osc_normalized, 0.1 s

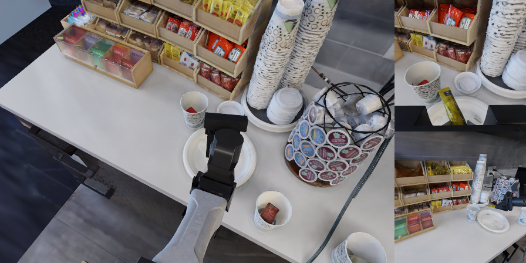R 508 131 133, 85 39 -36, 41 -91 0, 20. Camera 150 -8 769, 46 28 -85, 51 -86 0

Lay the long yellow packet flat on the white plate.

[0.001, 0.000, -0.091, -0.002, -0.005, 0.001, 0.62]
